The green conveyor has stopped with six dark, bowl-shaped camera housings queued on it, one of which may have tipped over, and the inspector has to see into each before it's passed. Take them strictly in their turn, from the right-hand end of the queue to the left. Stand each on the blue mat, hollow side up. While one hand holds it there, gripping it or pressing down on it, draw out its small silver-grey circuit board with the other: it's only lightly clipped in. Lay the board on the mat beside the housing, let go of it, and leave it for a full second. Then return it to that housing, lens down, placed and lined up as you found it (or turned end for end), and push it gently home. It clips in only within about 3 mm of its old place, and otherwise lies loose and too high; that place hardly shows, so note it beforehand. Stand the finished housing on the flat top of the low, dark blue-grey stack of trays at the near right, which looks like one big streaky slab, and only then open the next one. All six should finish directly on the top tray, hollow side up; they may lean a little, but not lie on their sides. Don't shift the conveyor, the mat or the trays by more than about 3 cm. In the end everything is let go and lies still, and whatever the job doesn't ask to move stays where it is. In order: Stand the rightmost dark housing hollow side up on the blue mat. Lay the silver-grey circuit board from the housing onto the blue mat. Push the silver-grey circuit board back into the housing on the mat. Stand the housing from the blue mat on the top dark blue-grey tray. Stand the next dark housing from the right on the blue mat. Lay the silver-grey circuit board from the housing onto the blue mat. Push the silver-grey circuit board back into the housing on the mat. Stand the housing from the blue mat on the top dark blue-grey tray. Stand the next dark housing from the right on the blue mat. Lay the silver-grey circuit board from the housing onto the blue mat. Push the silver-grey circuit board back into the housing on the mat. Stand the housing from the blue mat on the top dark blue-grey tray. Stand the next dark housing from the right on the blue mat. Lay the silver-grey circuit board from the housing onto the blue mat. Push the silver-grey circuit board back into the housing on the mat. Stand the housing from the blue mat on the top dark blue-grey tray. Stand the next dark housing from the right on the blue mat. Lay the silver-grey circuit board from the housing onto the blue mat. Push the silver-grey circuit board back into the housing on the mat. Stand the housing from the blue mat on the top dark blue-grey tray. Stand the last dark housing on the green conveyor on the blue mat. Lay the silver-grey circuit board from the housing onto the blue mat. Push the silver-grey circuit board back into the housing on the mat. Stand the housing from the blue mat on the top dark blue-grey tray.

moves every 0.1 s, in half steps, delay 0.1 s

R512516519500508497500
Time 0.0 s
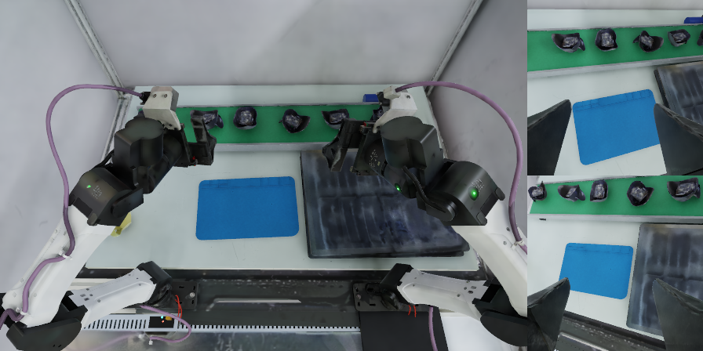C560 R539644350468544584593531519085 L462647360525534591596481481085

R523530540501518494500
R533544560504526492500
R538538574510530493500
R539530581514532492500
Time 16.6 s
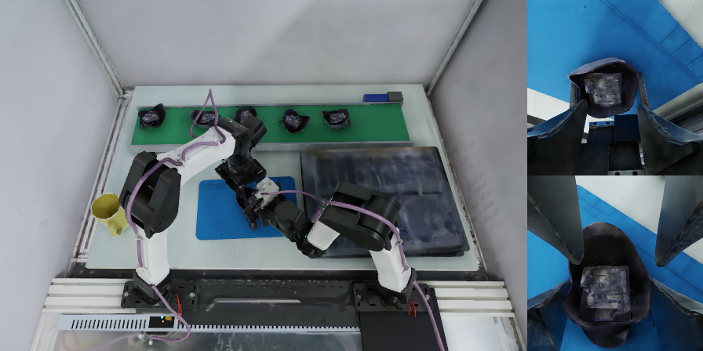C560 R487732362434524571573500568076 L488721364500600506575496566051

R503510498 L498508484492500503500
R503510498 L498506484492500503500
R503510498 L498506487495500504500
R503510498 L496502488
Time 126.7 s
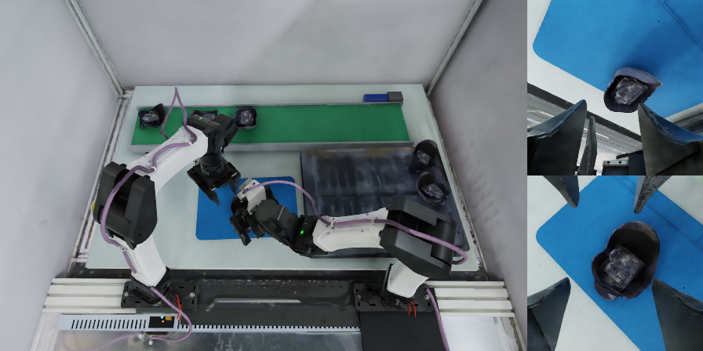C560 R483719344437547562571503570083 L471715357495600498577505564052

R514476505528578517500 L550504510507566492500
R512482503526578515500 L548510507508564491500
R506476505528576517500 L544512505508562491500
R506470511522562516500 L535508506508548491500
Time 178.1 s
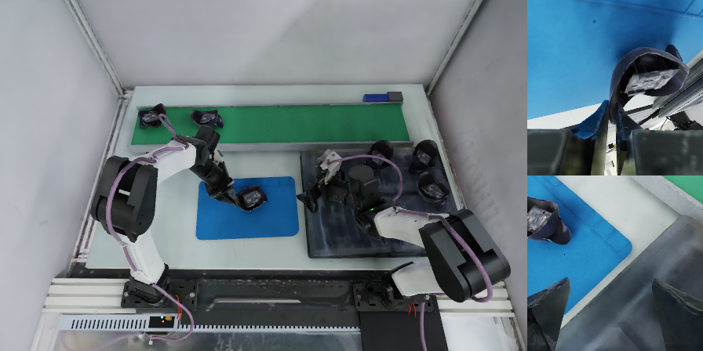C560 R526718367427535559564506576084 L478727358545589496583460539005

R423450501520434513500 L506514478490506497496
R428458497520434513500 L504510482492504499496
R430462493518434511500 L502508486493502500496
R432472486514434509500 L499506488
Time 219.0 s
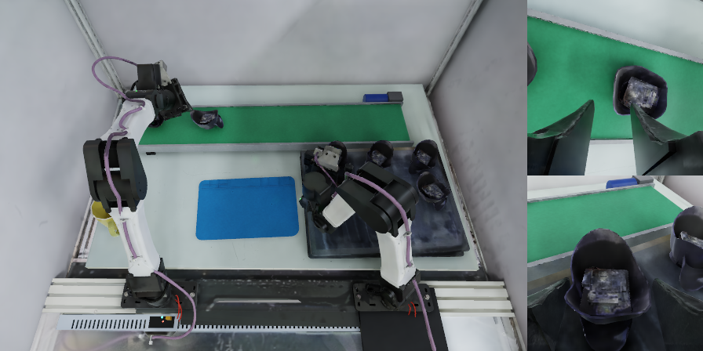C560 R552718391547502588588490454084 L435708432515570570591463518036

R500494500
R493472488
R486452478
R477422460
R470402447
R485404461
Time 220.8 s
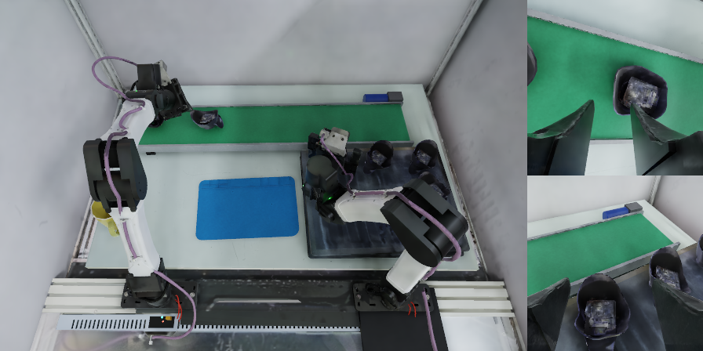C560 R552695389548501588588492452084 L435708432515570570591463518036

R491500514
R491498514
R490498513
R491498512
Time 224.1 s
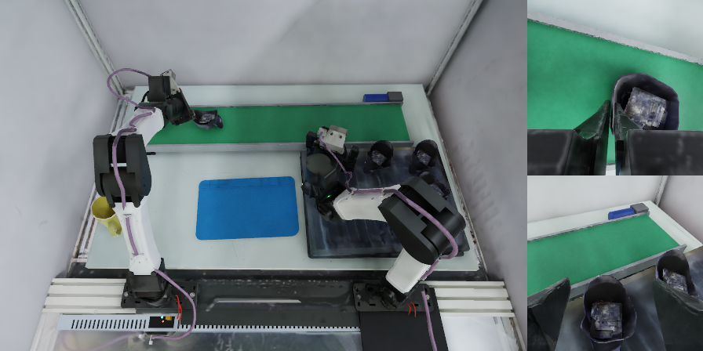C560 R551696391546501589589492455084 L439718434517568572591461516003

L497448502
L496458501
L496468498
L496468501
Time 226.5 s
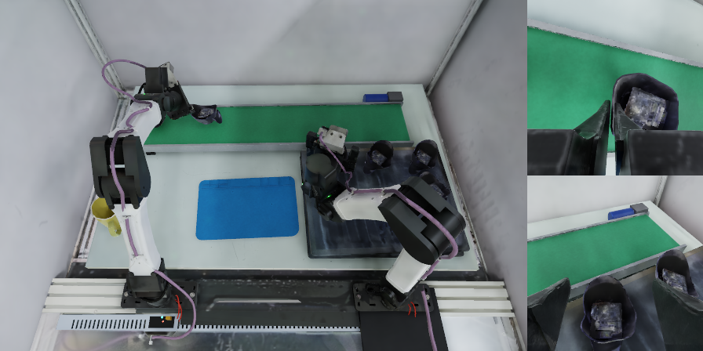C560 R551696391546501589589492455084 L439711434517568571591461515003

R466512475496488501500 L557490427504534495498
R459514469496486501500 L563498425504536495498
R443524455491480502500 L571500431505538494498
R439538446488478501500 L573502437508540494498
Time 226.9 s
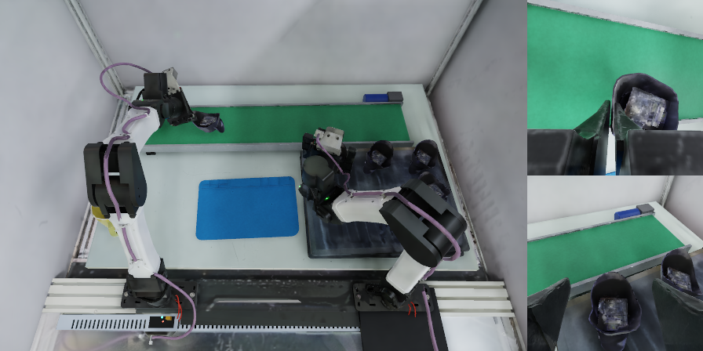C560 R547694389542501591591494458084 L443709425525568569592461505003

R436550438484476499500 L572508433508540494498
R456550448485482496500 L559504448508532494498
R460556447485482496500 L557500449508532494498
R458558444485482496500 L559500448507534492498
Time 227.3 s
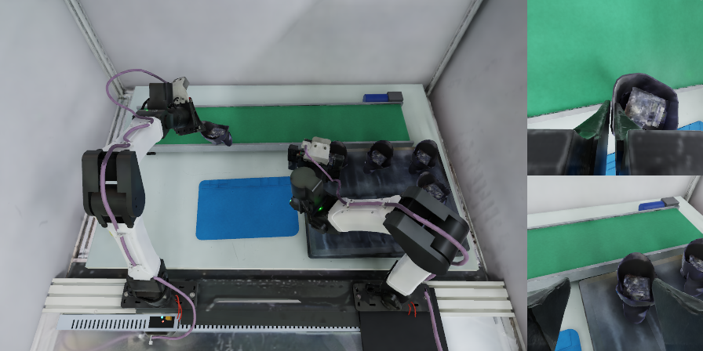C560 R535696383530504595595495470084 L451710416536567565591460491003

R445558434485478496500 L565506436507538492498
R454552442485480496500 L559506443505532494498
R459552443485482496500 L561506441507534492498
R459552443485482496500 L560504440507534492498
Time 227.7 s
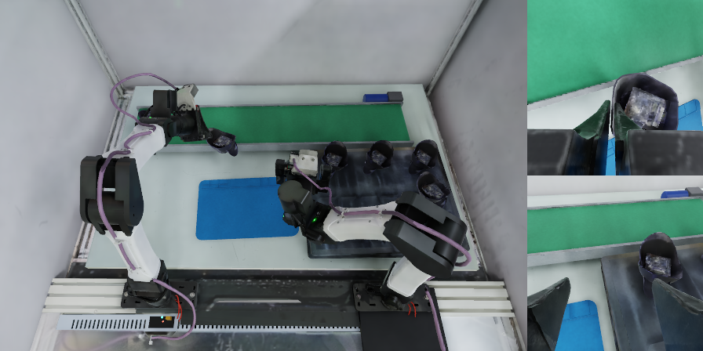C560 R525699375519508598598495481084 L457710408545565561589459478003

R446554435485478496500 L563508430506538491498
R452548443488480497500 L555508441504532492498
R452546446488480497500 L557506439504534492498
R447546450487480500500 L559508435504534492498
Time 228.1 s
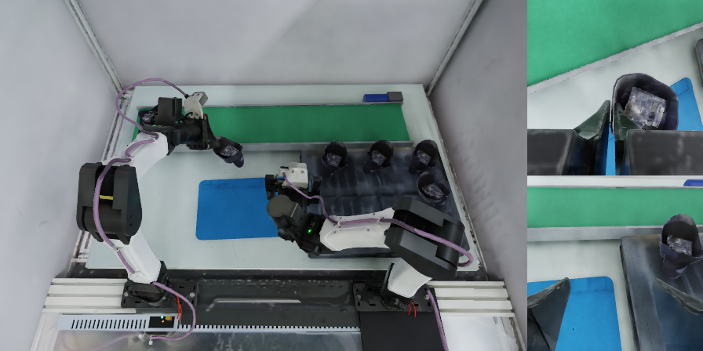C560 R517703368509512599600495492084 L463710400554563556584459466003

R434550442486476498500 L565512426504538492498
R440546450486478498500 L556510435502532493498
R438550451486478498500 L555510436502534493498
R438554451486476498500 L555510433502534493498
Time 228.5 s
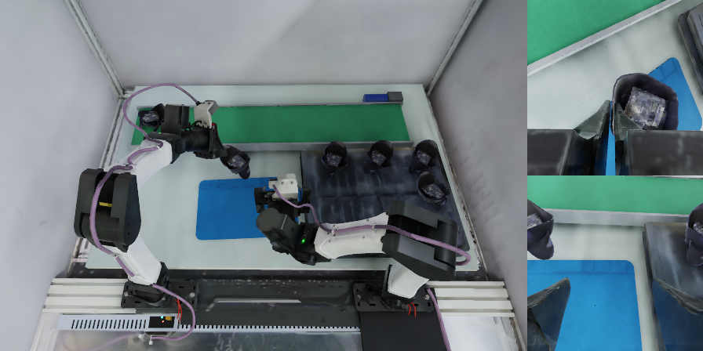C560 R508706360497516599600497503084 L471711392562561549578459453003

R427556443486472498500 L559514423501538492498
R440552450488476497500 L553514430501532492498
R448558471488480497500 L556518428501536492498
R457564490489482498500 L558524424501538492498
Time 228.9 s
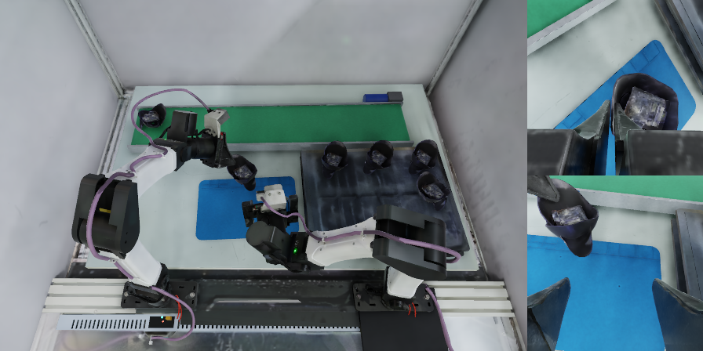C560 R499710354487519597599497514084 L476711384568560542571459443003

R459568499489484498500 L560530420501540492498
R466552498492486499500 L553544427500540490498
R476530498494490502500 L539550445500536490498
R484514499497494502500 L530554460501532492498
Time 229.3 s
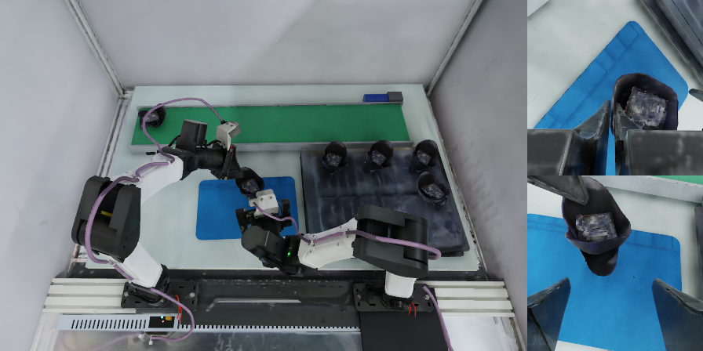C560 R494718353481523595598496520084 L483715375575559532561459432003

R490512500 L525558466500530493498
R494514499 L521556464495526494498
R496516501 L517552467494520495498
R497514500 L514546469492516493498
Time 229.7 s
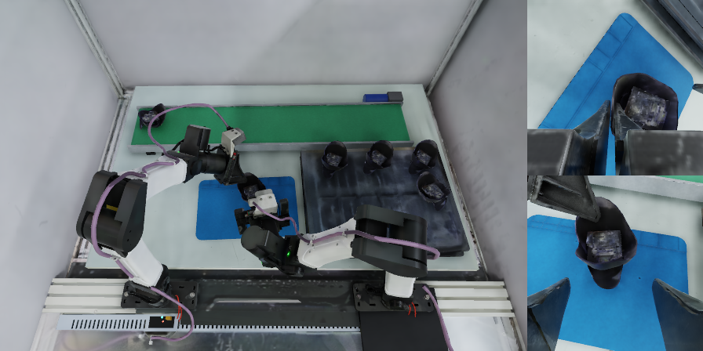C560 R493718352479523595598498522084 L485719374578557526554461425003

R500512500 L514546472491512494498
R500506500 L513548470491512494498
L511548472489510496498
L511546472491510494498
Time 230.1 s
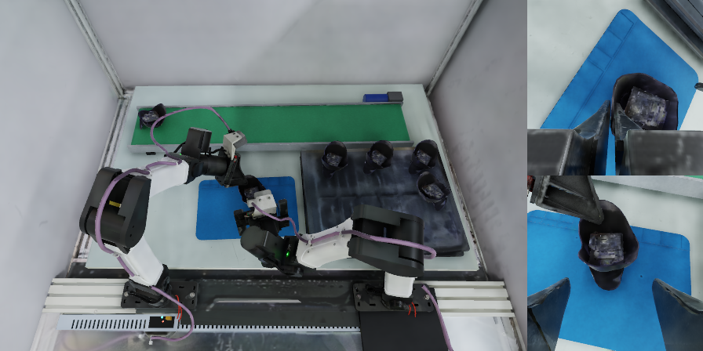C560 R493719352479524595597497523084 L485723373579556525552462423003

L511542472489510496498
L510536470489510496498
L510530470489510496498
L510528470489510496498
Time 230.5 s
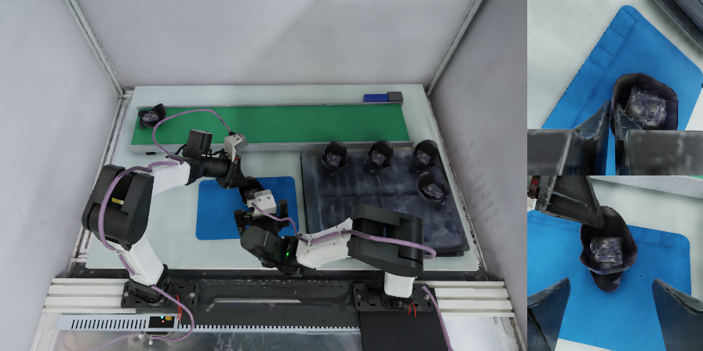C560 R493719352479524595597497523084 L485724374579556525551462423003

L510528470488508494498
L510528470488508494498
L508526471489508496498
L507514480492506496498
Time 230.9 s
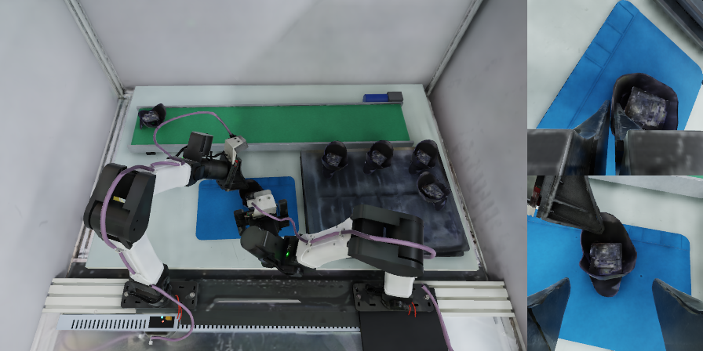C560 R493719352479524595597497523084 L486726372580556522549460423003

L505508486
L501506492
L500504497
L497502500
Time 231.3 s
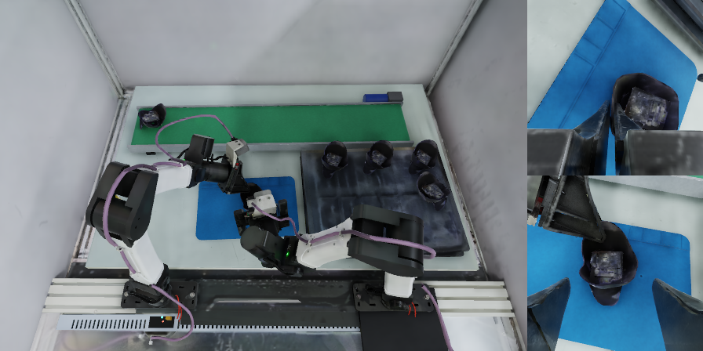C560 R493719352479524595597497523084 L487727370582555519546457423003

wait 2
R498506507
R494512512501502502500
R492516519
R490518520501502504500
R487514520502502506500
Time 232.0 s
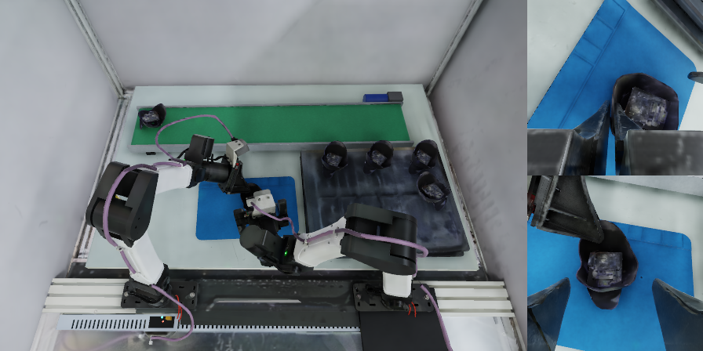C560 R493722354480524595598497521084 L487727370582554518546457423003

R486512518502500509500
R486512518500500507500
R486514518500498507500
R487512520502498506500
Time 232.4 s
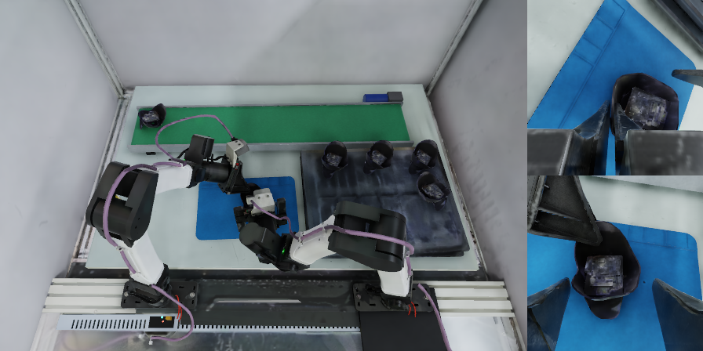C560 R492726358482524595598499519084 L487727370582554518546457423003

R487516520
R489516518
R487516520
R487514520
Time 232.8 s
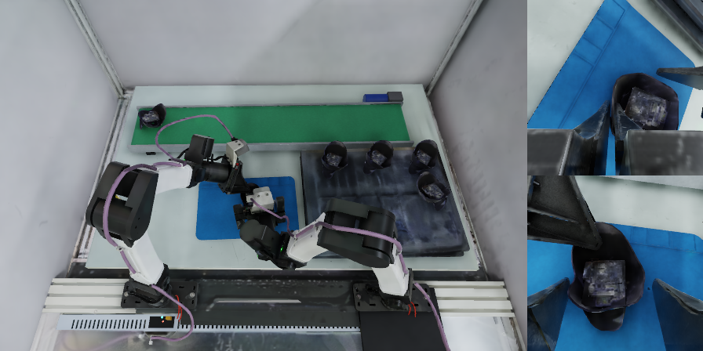C560 R491729360482523596598500519084 L487727370582554518546457423003

R487516520
R490508513
R491502504
R490496500
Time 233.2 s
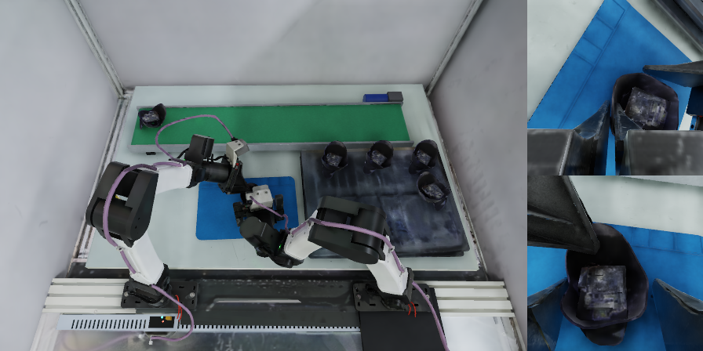C560 R491732363482523596598499519084 L487727370582554518546457423003

R492494499
R493496498
R493496498
R494496499498498501478
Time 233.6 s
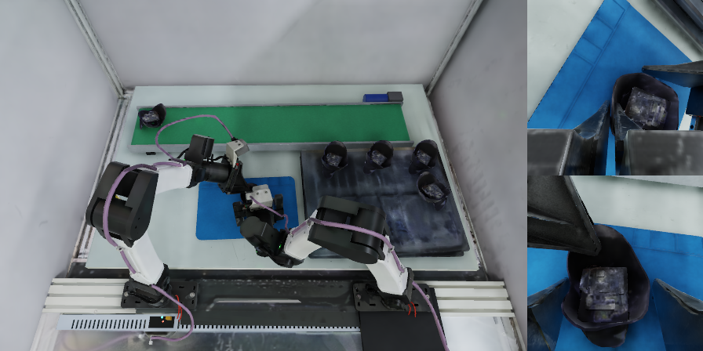C560 R490731363481523596598500519084 L487727370582555518546457423003

R496498498498498501478
R497498500498500501484
R500498500500500500486
R500498500500500500487
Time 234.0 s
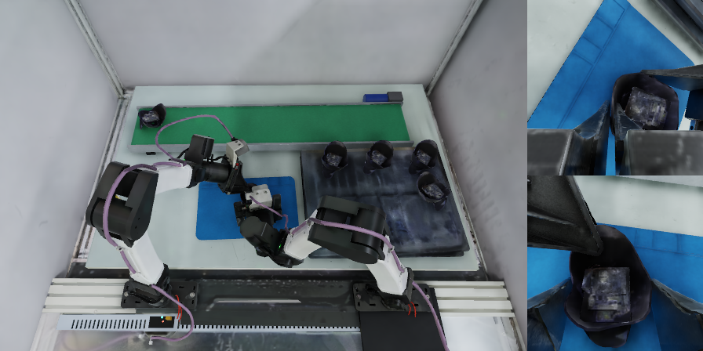C560 R490731363480523595598500520076 L487728370582555518546457423003

R500498500500500500487
L500500500501498502534
L500500500501498502534
L501500502501498502528
L504494505
L505492506
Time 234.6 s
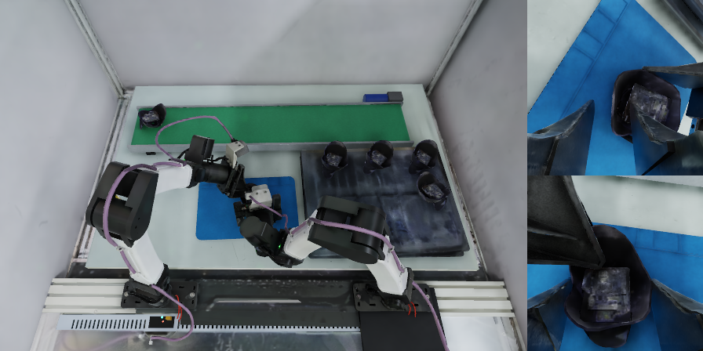C560 R489731363480523595598500520076 L486729369580557518548456424036

L506492505
L506492505
L493470510
L480448513
L464432515495490506515
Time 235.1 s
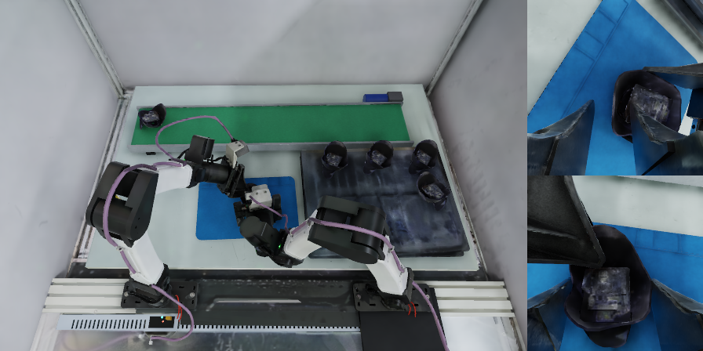C560 R489731363480523595598500520076 L486728369580557518548456424036

L454416519488480514515
L439424516481470522511
L427444503472464529500
L412472489464458532500
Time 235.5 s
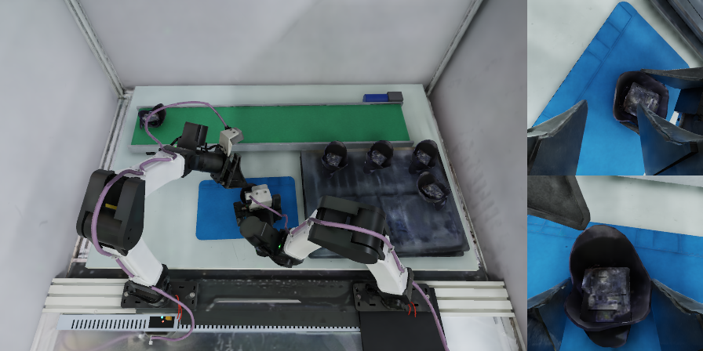C560 R489731363480523595598500520076 L480716373574563524557459429050

L405484484460456533500
L402492479461456532500
L404490480464456532500
L442490476465456534500
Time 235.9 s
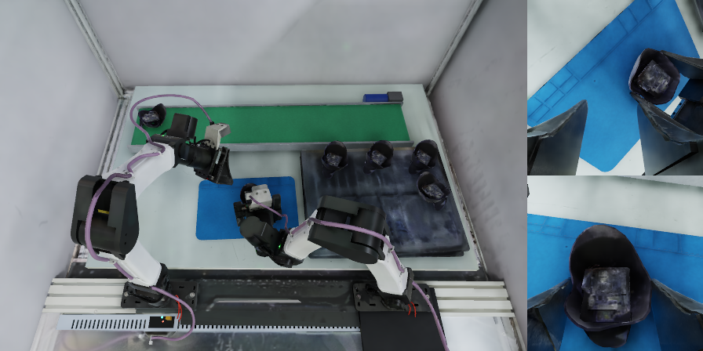C560 R489731363480523595598500520076 L469716372561576524573458446050

L479488473467456533500
L520488477467454533500
L549490478467454533500
L559492485468450534500
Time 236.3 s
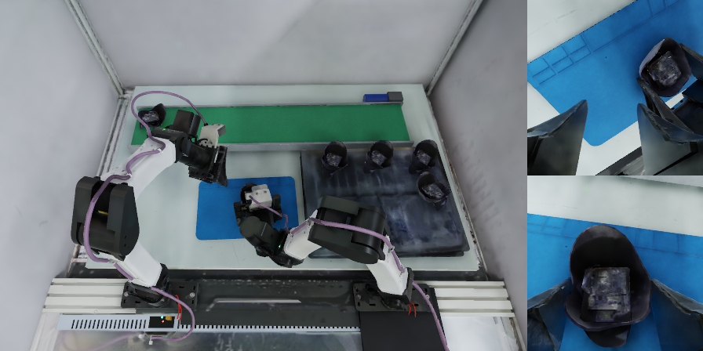C560 R489731363480523595598500520076 L467715369544587522587465465050

L557502489467448535500
L553510487465444537500
L549510485463444538500
L528508487472456529500
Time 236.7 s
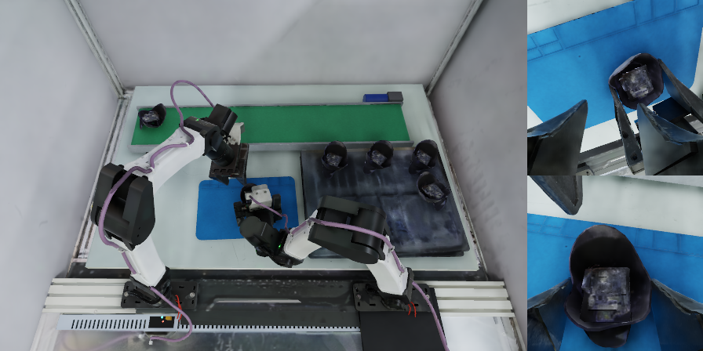C560 R489731363480523595598500520076 L480714368527595517596476485050

L521510482473458528500
L513510478478462527500
L520508480478464527500
L517508482483474520500
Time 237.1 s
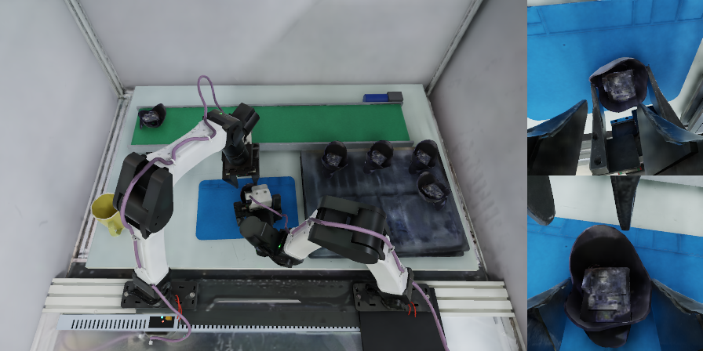C560 R489731363480523595598500520076 L486716367514598510599485503050

R500502500 L503514480486478518500
R500504500499500498490 L492516479489482516500
R500506500 L491516482491484514500
R500508500 L494520482490488513500
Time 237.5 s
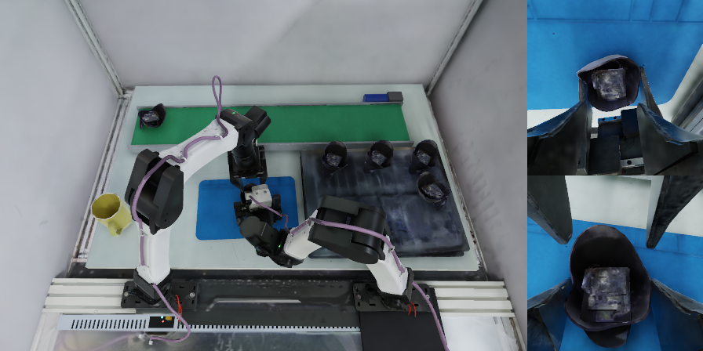C560 R490731363480523595598500520076 L489717365509599506599491511050

R500508500499500496490 L493524480490488513500
R500510500 L493524480490490513500
R500512500498500494490 L493524480491490514500
R500512500498500494490 L491520482491492512500
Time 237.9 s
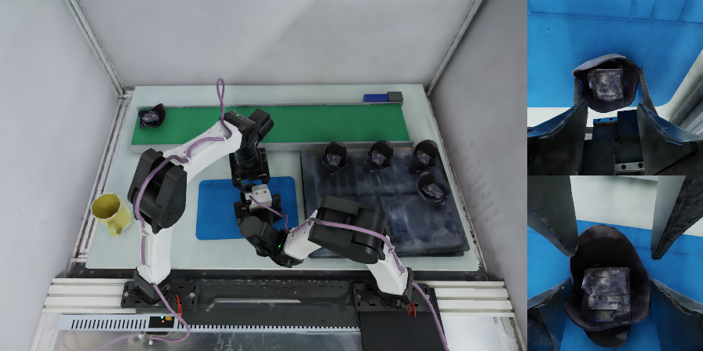C560 R490731363480523595598500520076 L491719364507600505599492515050

R500512500498500494490 L488520484491492512500
R500512500 L485514486493494510500
R500512500 L483514488493494510500
R500512500 L483512488493496510500
